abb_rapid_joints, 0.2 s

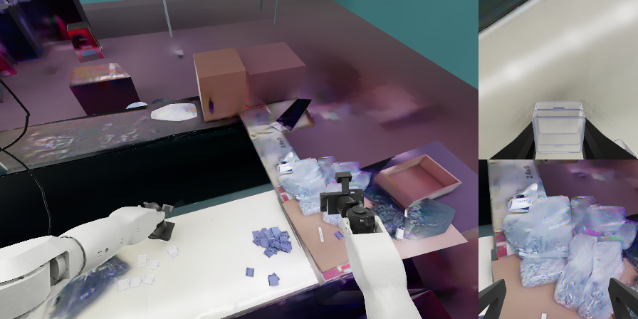R joints 6 -8 0 98 1 -40 0, 597 -281 260, 79 -7 -60, 2 -99 14, 89. L joints 44 39 -91 -51 87 44 -7, 532 366 18, 1 1 -100, -18 -98 -1, 37. Torso joints -30. Base. Camera 161 59 980, 63 0 -77, 0 -100 0
T_ROB_R: MoveAbsJ [5.9,-8.0,0.2,97.9,0.6,-39.6,0.1], vmax, fine, tool0;
T_ROB_R: g_MoveTo 89.0;
T_ROB_L: MoveAbsJ [43.9,39.5,-91.0,-51.2,86.9,43.7,-6.6], vmax, fine, tool0;
T_ROB_L: g_MoveTo 36.6;
Set_torso [-30.0];
Set_base [0.0,0.0,0.0];

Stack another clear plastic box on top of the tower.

T_ROB_L: MoveAbsJ [44.9,43.1,-90.1,-58.3,88.0,45.7,-8.7], vmax, fine, tool0;
T_ROB_L: g_MoveTo 32.2;
Set_base [-0.2,-0.1,0.0];
